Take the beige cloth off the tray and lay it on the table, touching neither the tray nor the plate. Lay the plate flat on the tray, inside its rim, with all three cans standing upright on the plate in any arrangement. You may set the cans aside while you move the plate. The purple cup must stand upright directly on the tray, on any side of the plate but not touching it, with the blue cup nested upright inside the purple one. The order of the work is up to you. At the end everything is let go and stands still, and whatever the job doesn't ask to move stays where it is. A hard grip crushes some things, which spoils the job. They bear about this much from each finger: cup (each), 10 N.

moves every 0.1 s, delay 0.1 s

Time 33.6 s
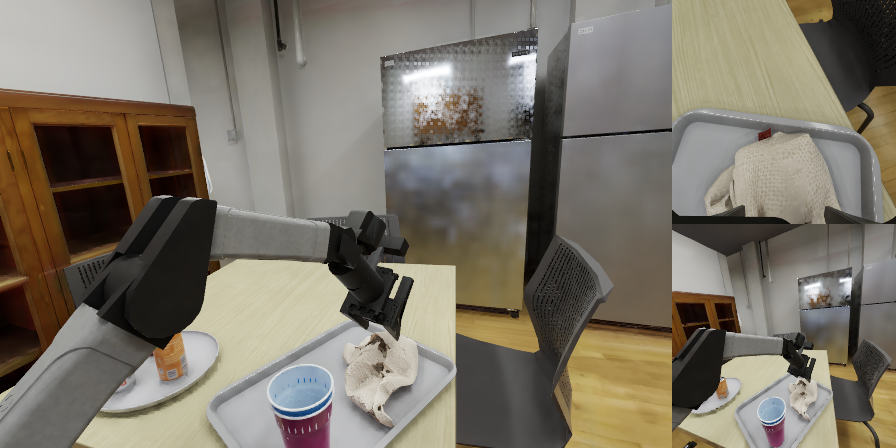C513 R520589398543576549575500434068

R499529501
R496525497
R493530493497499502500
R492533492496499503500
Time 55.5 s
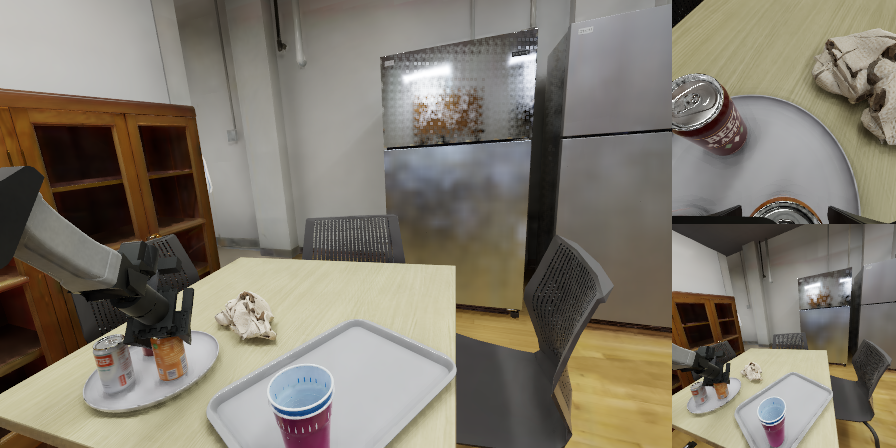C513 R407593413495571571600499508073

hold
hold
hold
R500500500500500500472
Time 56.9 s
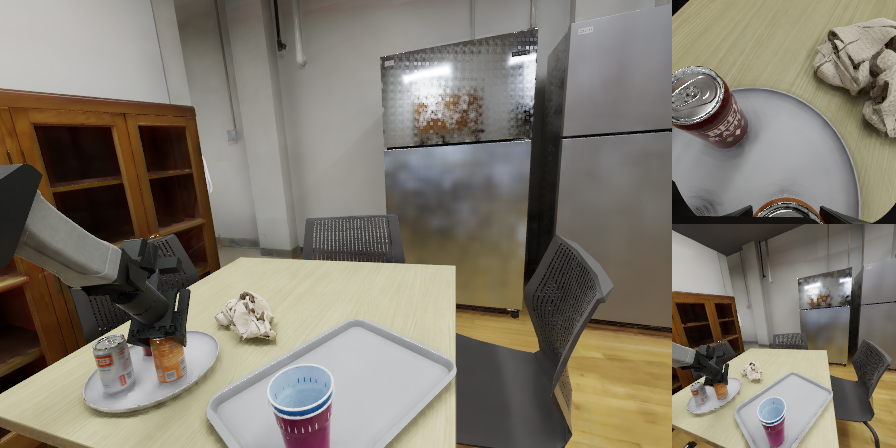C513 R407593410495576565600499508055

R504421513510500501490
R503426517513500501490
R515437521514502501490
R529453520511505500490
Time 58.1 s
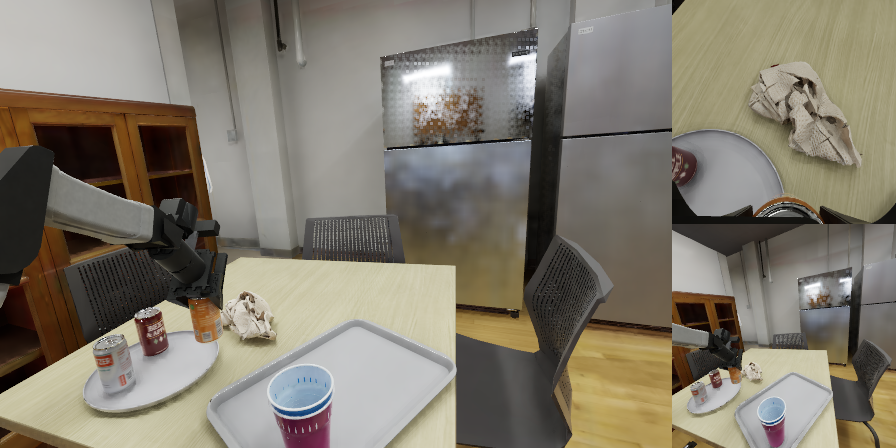C513 R428577419506573568600500492055

R533494515504505499490
R534493514504505499490
R535494517504505499490
R539495520504505499490
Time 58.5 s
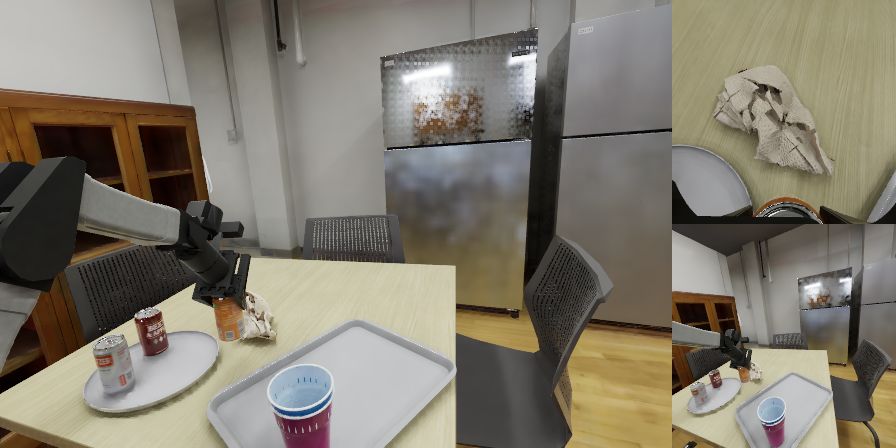C513 R440579423511573568599500485055

R533495514503504499490
R535496513502505499490
R535495515503505499490
R540494520504506499490
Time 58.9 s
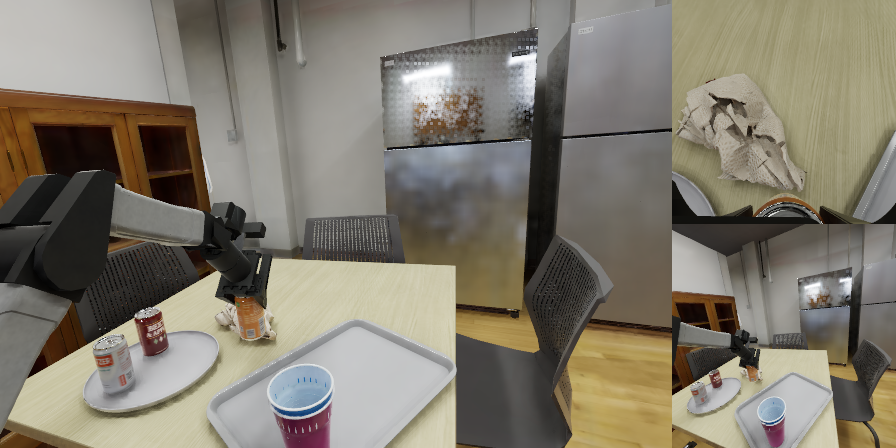C513 R451581427516573567598500478055

R532493513503504499490
R532498512503505499490
R528501512503504499490
R525502513503504498490
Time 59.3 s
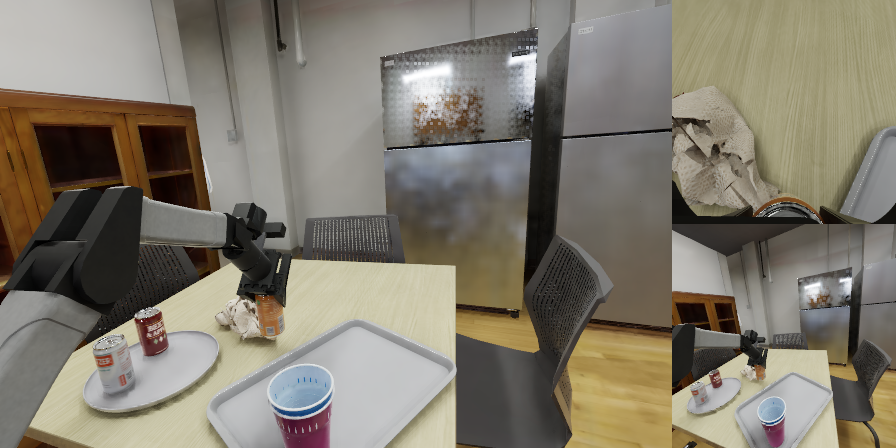C513 R461583430520572566596500472055

R518506508502502499490
R512507505
R508505505503501499490
R506504505503501499490
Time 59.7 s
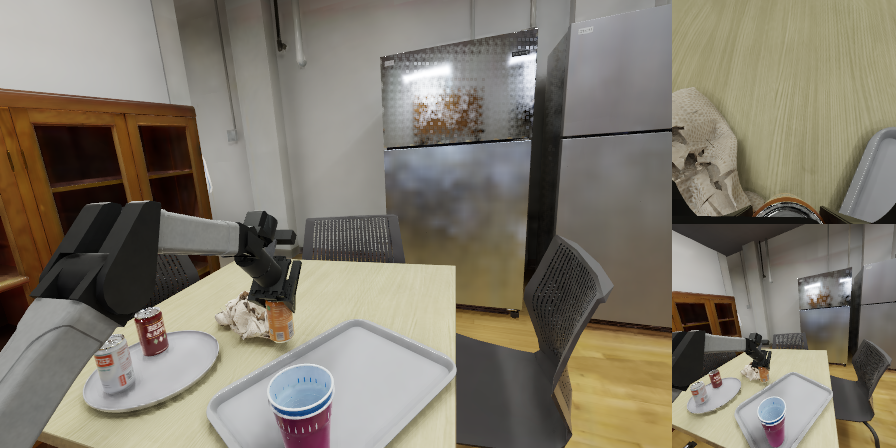C513 R465588432521572566595500470055

R506505502
R505508499
R505511498
R504512497
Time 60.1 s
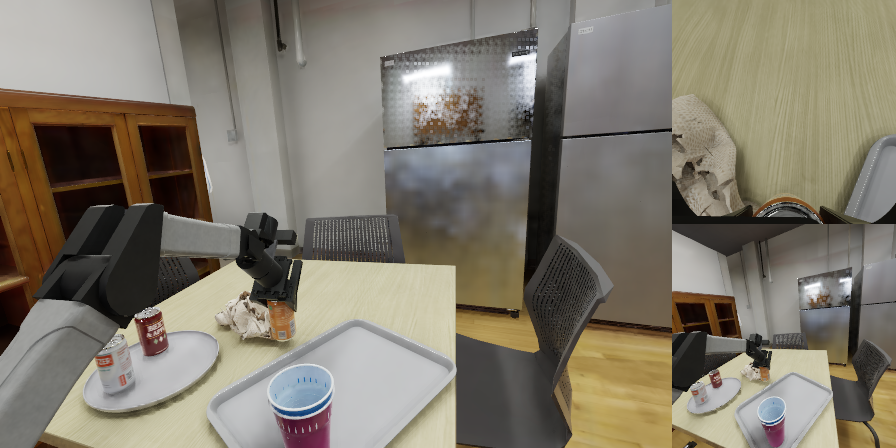C513 R465588434522570568595500470055

R504514496
R504514496
R504512496
R504509496
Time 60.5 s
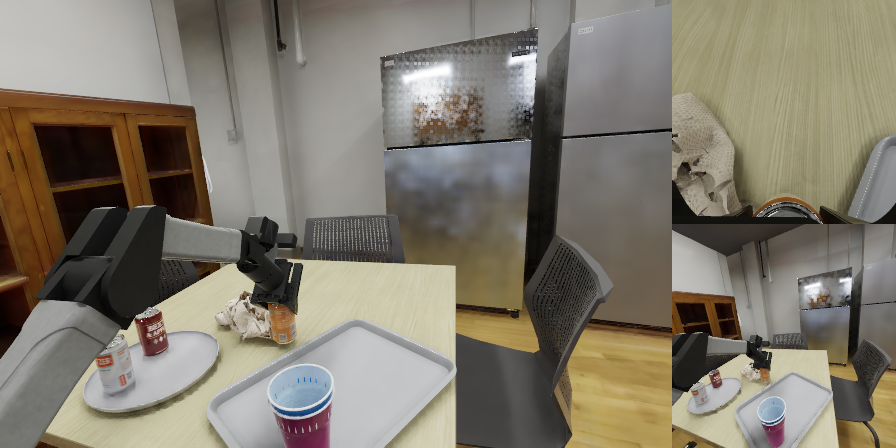C513 R465591434522570568595500470055

R504506496
R504505496
R504503496
R504499498
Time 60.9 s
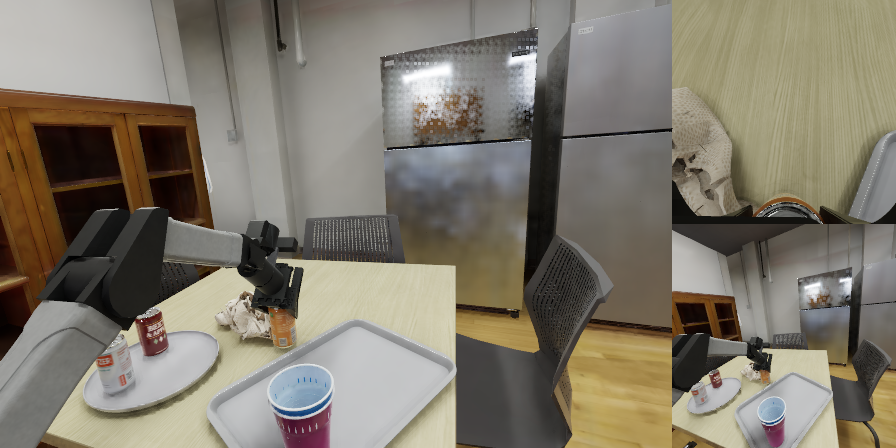C513 R466593433521571567595500470055

R503497500
R501496500
R499497501
R499497500
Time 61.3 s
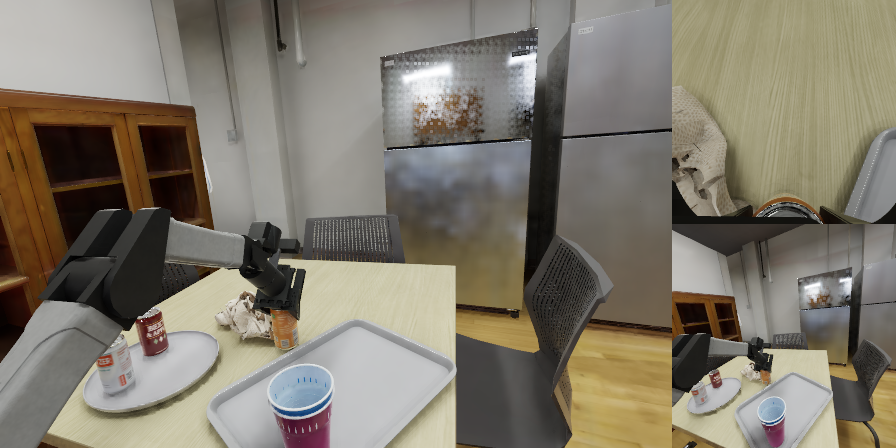C513 R467593433522571567595500469055

R499496501
R499496501
R499496501
R499496501
R499496501
R500496501
R499496501
R499496501
R500496501
R500496501
R500496501
R500496501
R501496501
R500496501
R500496501
R500499501
R500502501
R500504501
R500506500
R500507499500500500520
R500508498499500500520
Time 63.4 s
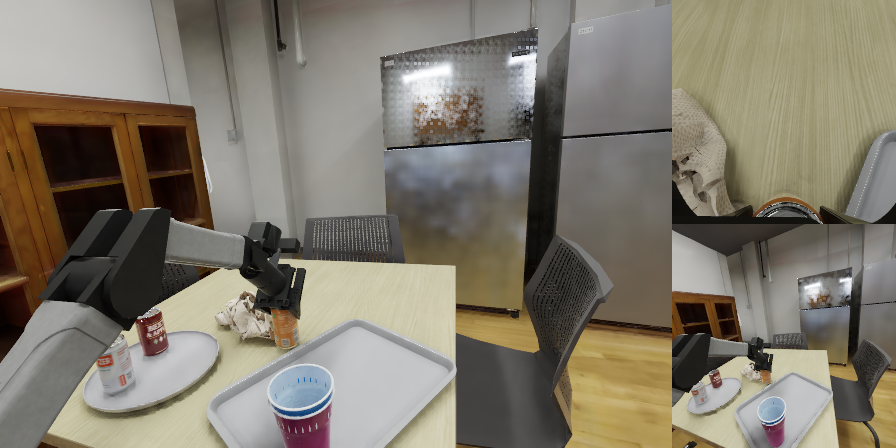C513 R467593434522570568595499469057

R499500496499500500514
R498495493
R497476488
R496459484
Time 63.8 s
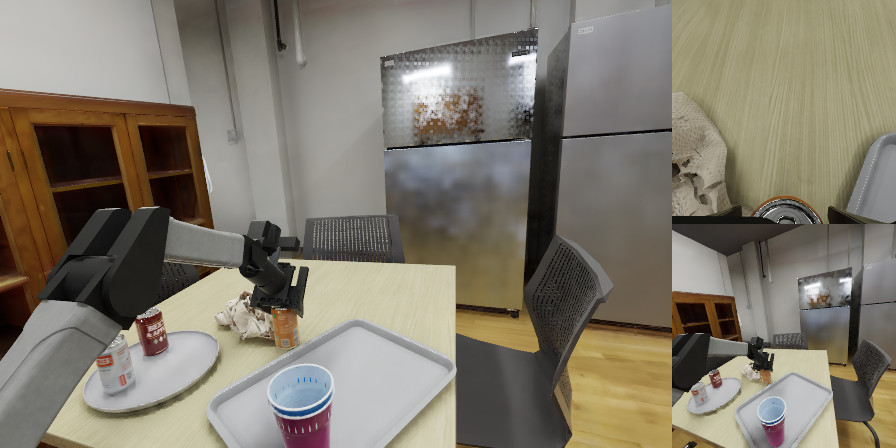C513 R467591433523570568595499469073

R492449483
R489447484
R479463482500496500500
R470481480499493500500
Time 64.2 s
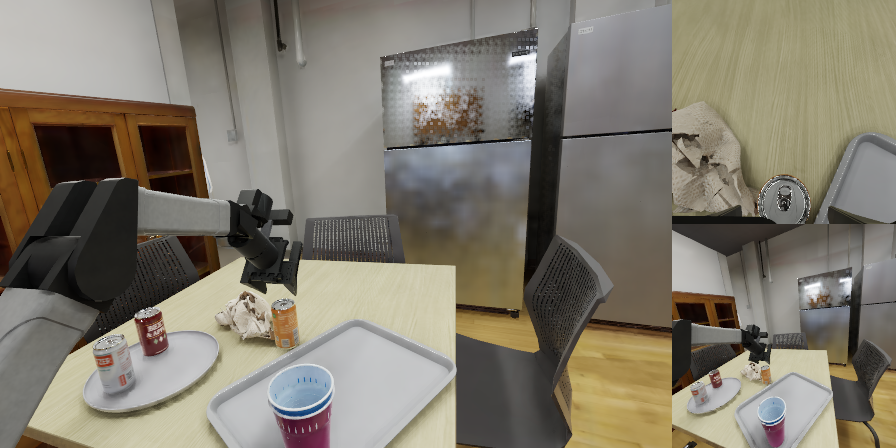C513 R465573428523569568595499469073

R460498476497490501500
R467510483495491501500
R467514482495491501500
R465514480496490501500
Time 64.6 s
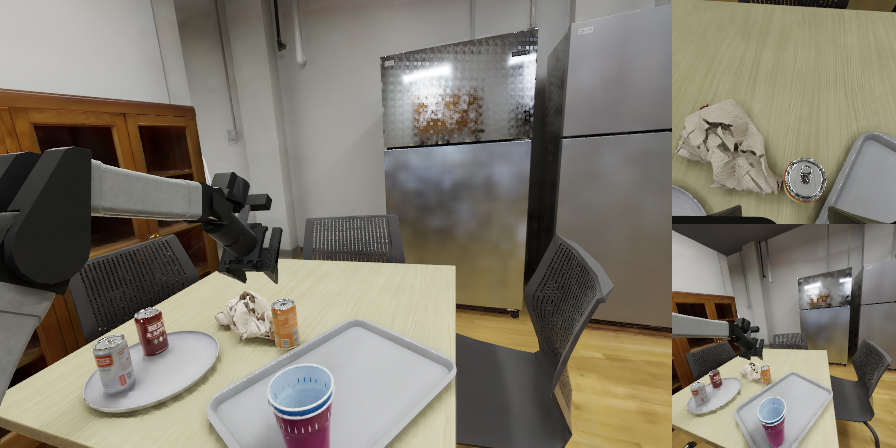C513 R456566423520568571597499474073

R459512476496489501500
R465508483497490501500
R463507483498489501500
R462509480498489501500
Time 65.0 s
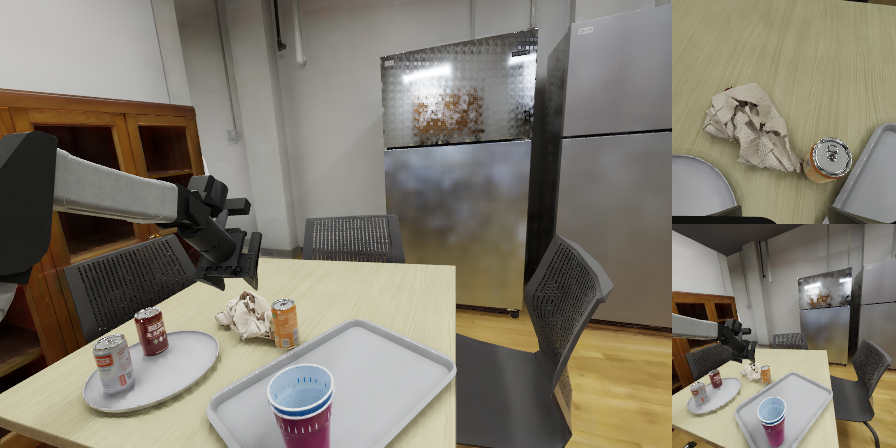C513 R446566418515569571598498481073

R458512475496488501500
R465512481496489501500
R464510482497489501500
R463511480497489501500
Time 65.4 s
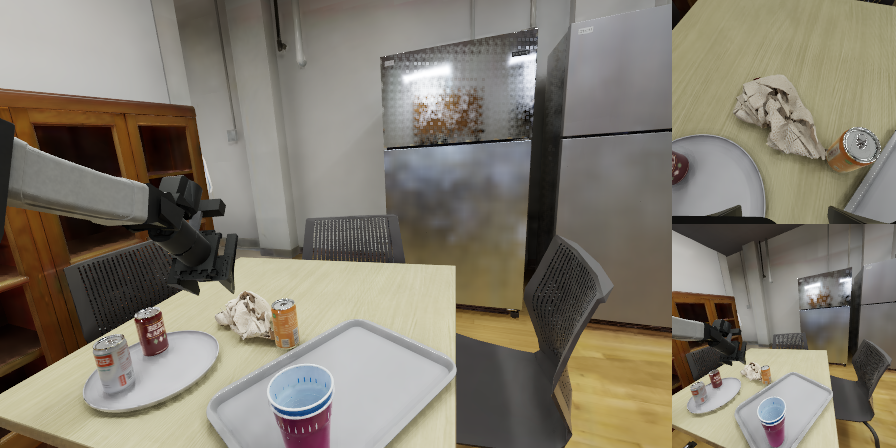C513 R434565412509569572599498490073

R459511475496488501500
R465511481497490501500
R465511481497490501500
R464512479496490500500
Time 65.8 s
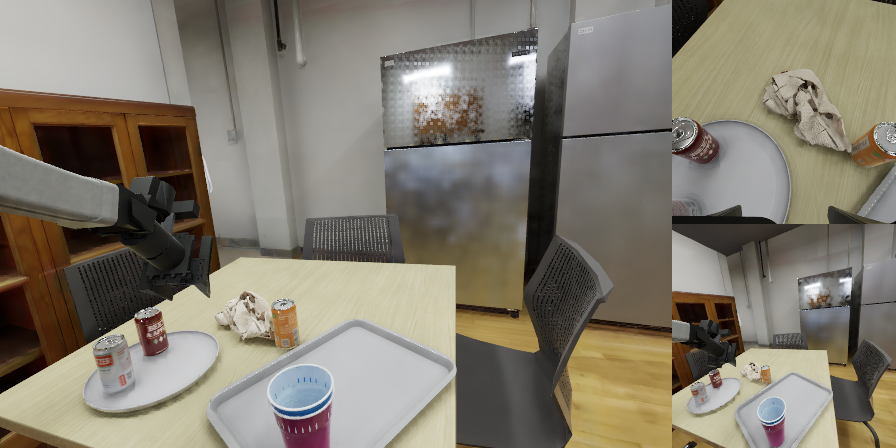C513 R423564407503568573600498498073

R459512475496489500500
R467512480496490500500
R468511479496491500500
R467512478496491500500
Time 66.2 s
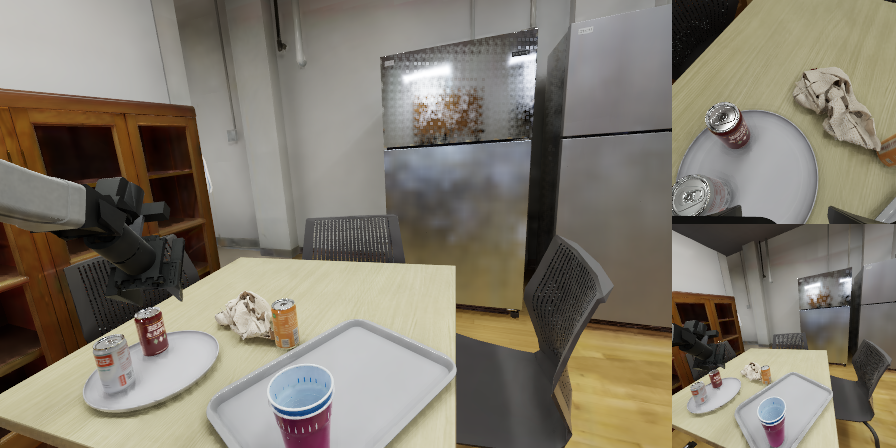C513 R412563402495568573600498508073

R463513474496490500500
R468513479496491500500
R469513479496492500500
R468513478496492500500
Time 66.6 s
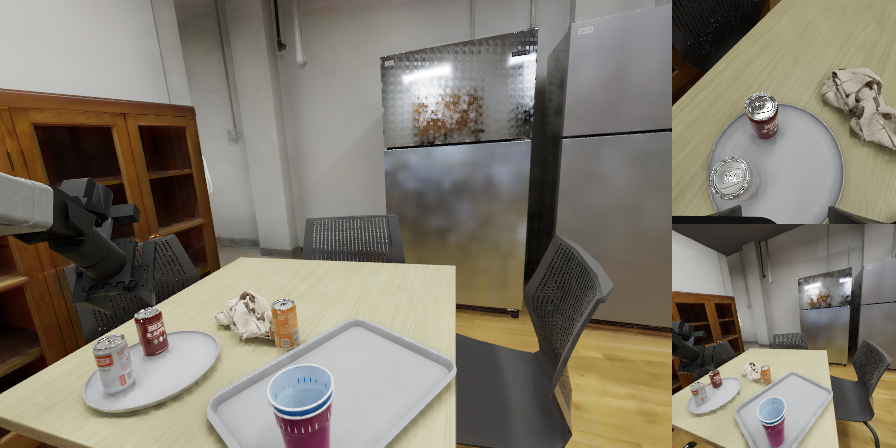C513 R400562397488568572598498517073

R467513477496492500500
R466514481496492500500
R471516485496494499500
R482518489496496499500
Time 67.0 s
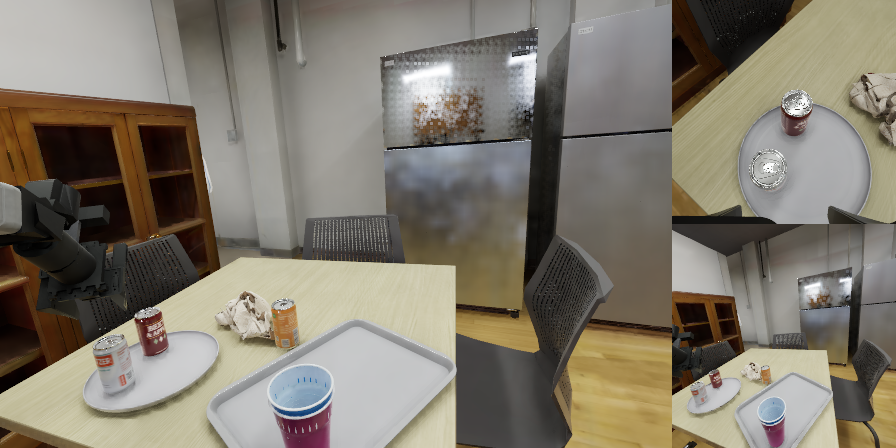C513 R389561392481568571596499526073

R489522497496498499500
R495525503495500499500
R495528506495500498500
R494531507494500498500
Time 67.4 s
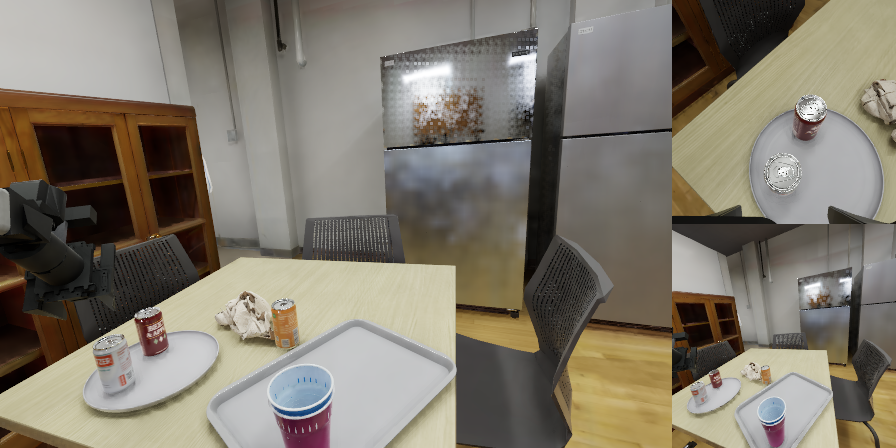C513 R385561392479567572596499529073

R494531508494500498500
R495525507495500499500
R495521508496500499500
R494519509496500499500
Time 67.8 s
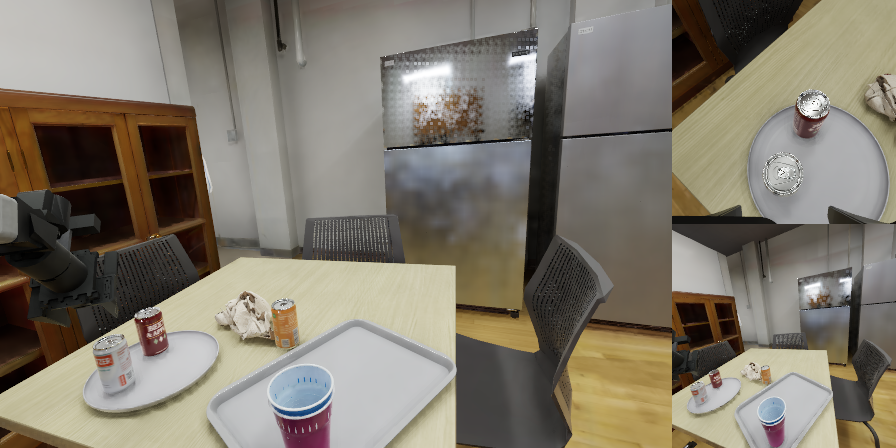C513 R385565393480568570596499528073

R494521510496500499500
R494523509496499499500
R495522506496499499500
R496521504495499499500
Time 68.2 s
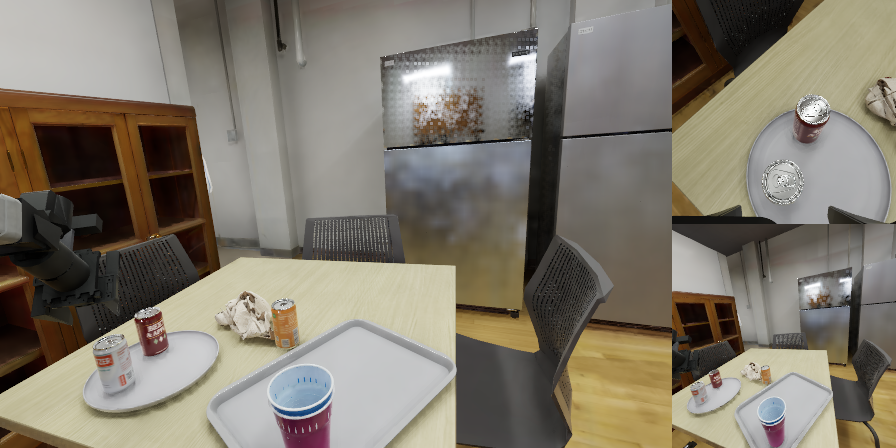C513 R384566395480568571596499528073

R496519503496499499500
R496519503496499499500
R496520502495499499500
R496520502495499499500
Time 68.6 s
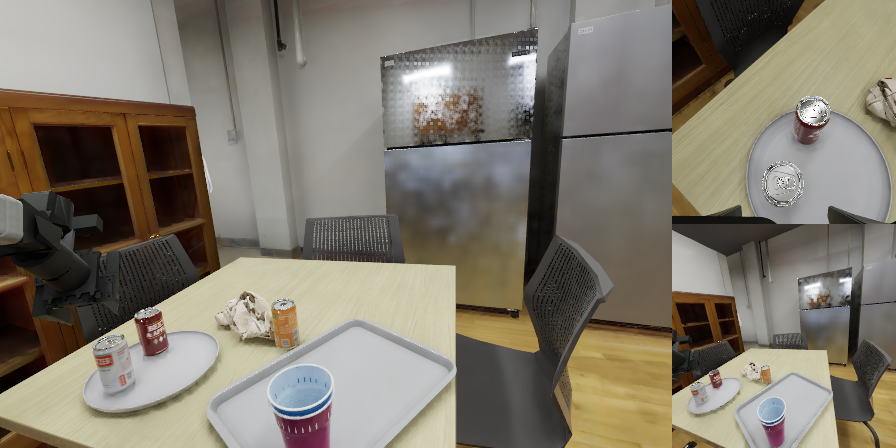C513 R384566396480568571596499528073

R497517501496499499500
R497511500
R498503500
hold
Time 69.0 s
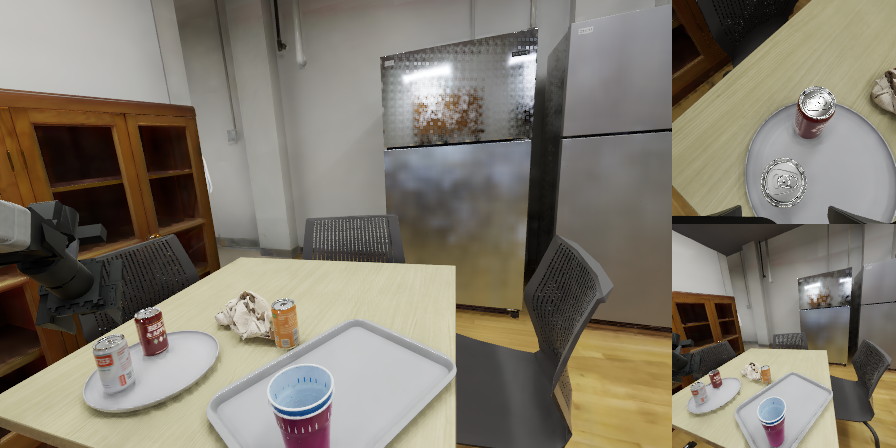C513 R383570396481571568596499529073

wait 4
R499505502
R498510504
R496523510
R495533513
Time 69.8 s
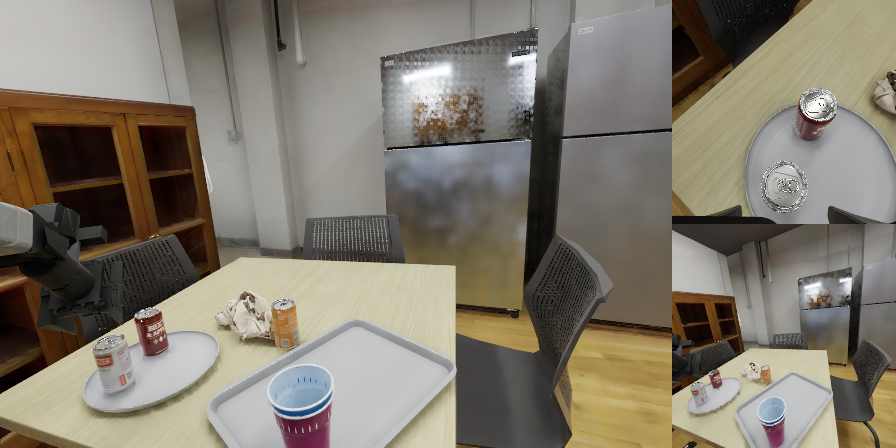C513 R383572398480570569596499529073

R497530509
R498529506
R498523508
R497523508
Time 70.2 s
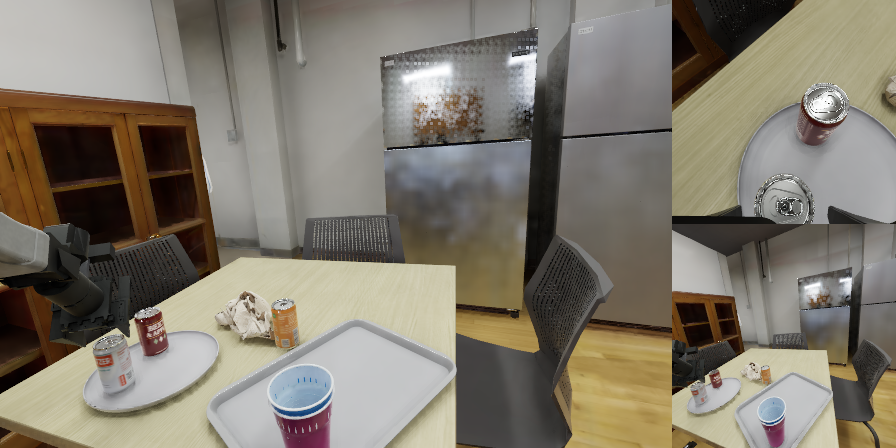C513 R381581402480570569596499529073

R498520505
R499516505
R498510505
R498508505
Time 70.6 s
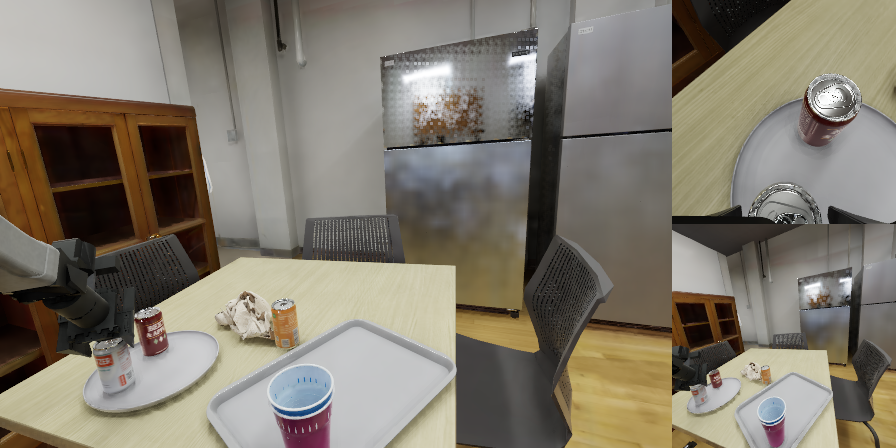C513 R381588404481571568596499529073

R499508505
R499509504
R499506503
R500506502
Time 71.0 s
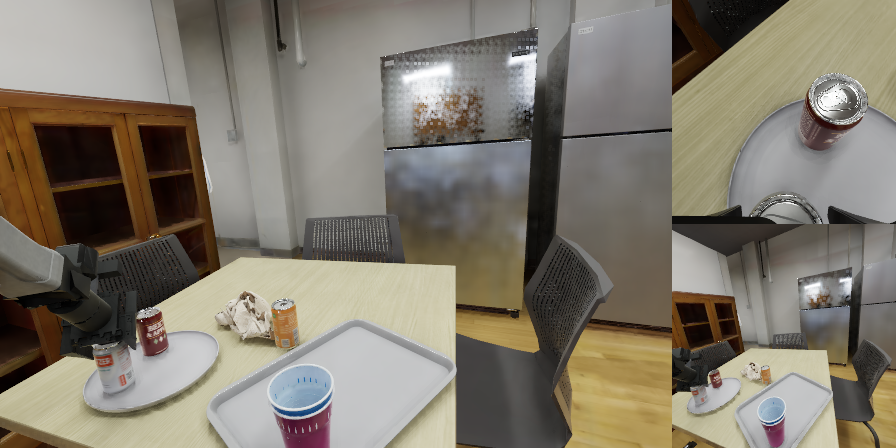C513 R380591406481571568596499529073

R499506503
R499505503
R500504502
R500502501
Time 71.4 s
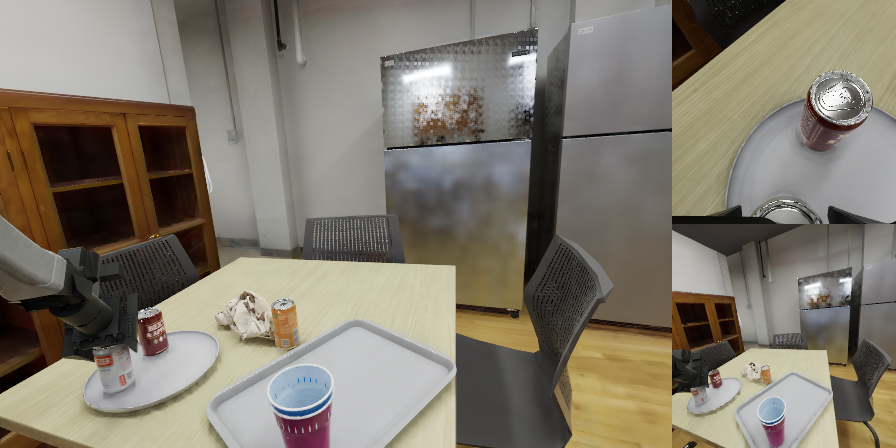C513 R380593406481571568596499529073

hold
hold
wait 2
R500501500500500500472
R500501500500500500472
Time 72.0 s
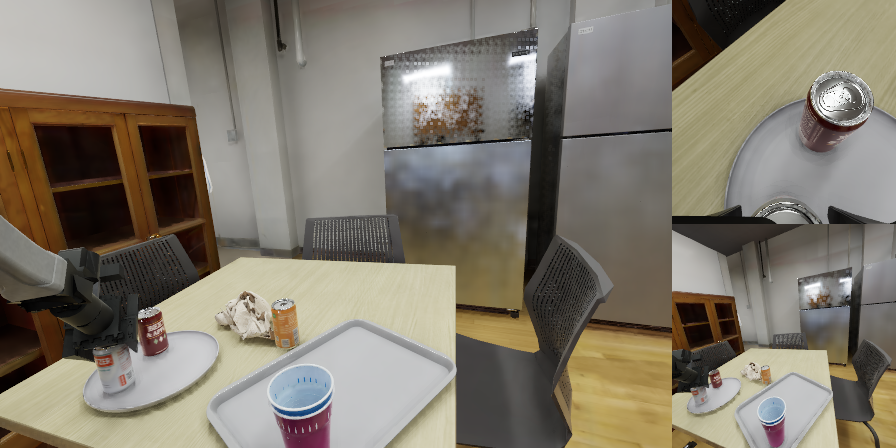C513 R380593407480571568596499529066

R500501500500500500486
R501501500500500500491
R501501500500500500491
R501501500500500500491
R501495499
R501489499
R501471499
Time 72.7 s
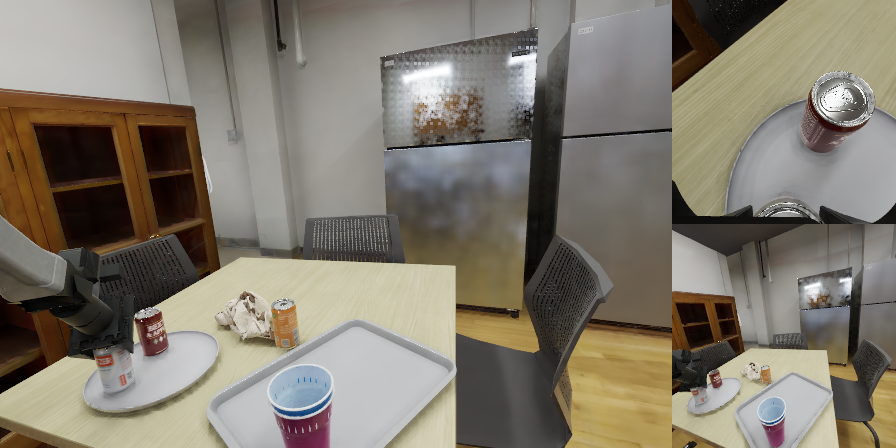C513 R380593407480571568596499529055

R501454499
R499439503503500501490
R495425508507500502490
R494427513511500504490
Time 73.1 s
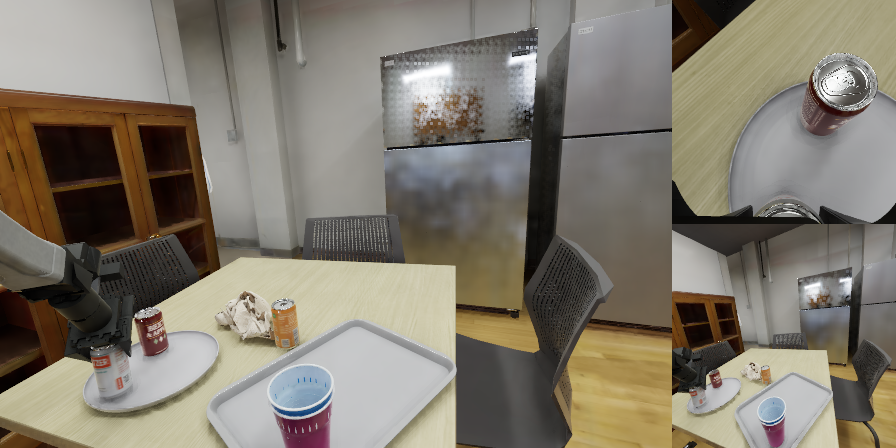C513 R381591403483578560596499529055

R482433518513499504490
R471446518510496503490
R461463517508495503490
R456479519507494503490
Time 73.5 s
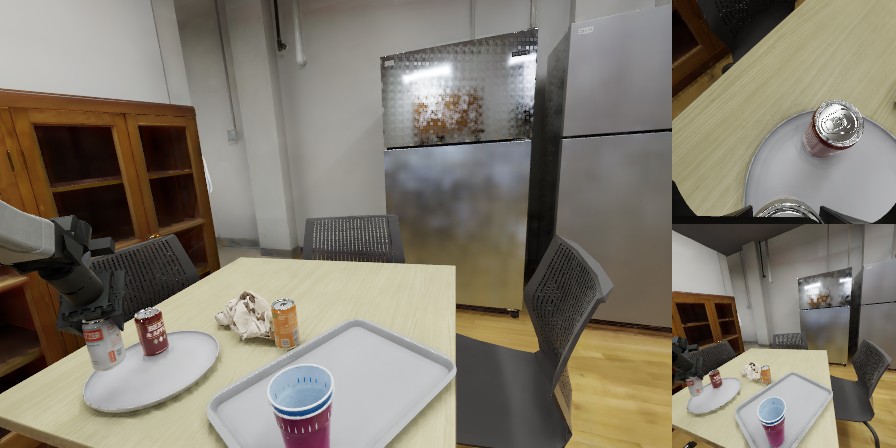C513 R375578408479574564595499532055

R459499516503494501490
R462508515501495500490
R463505516501495500490
R462498517502495501490
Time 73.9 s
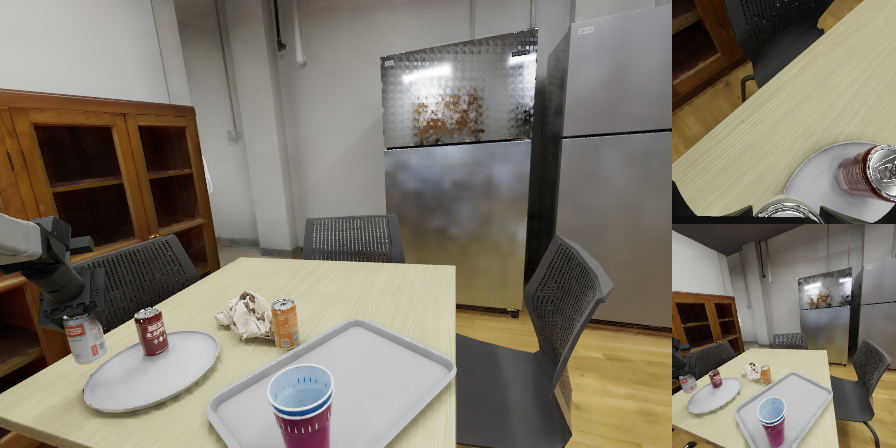C513 R361581413474573564592499539055

R464496517504496502490
R468498515504496502490
R475500512503497502490
R485504508502498501490
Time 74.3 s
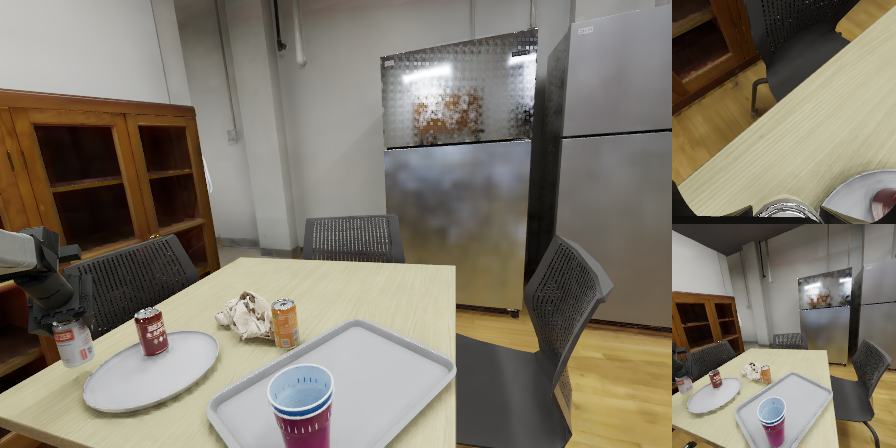C513 R350585418470572563590499544055

R493503505
R496501504503500501490
R497497505504500502490
R498498501
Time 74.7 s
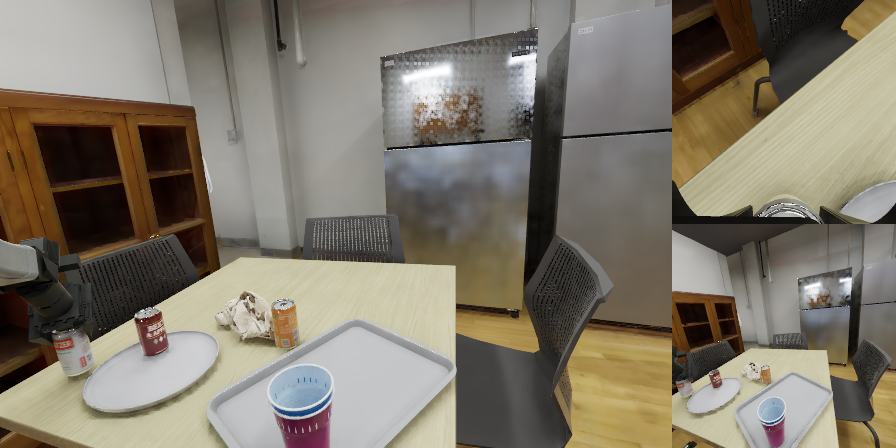C513 R348590420469571563590499545055

R500503497
R502507495
R501507496
R501509496
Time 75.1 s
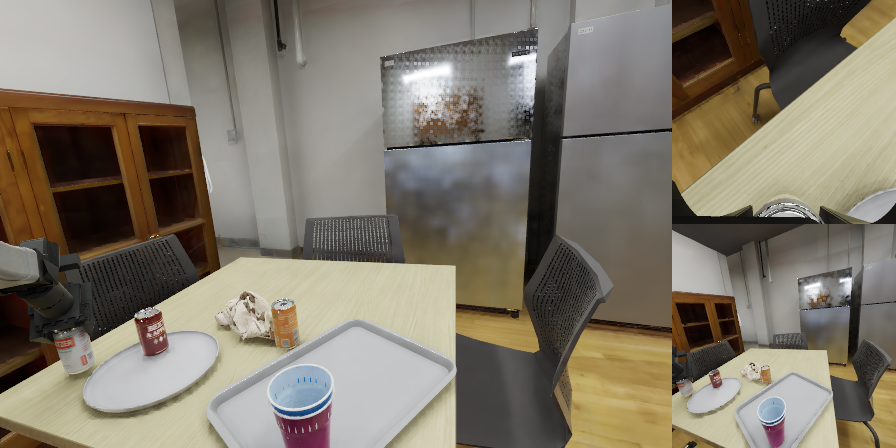C513 R347590421469570564590499545055

R502509495
R502507495
R501504495
R501501496
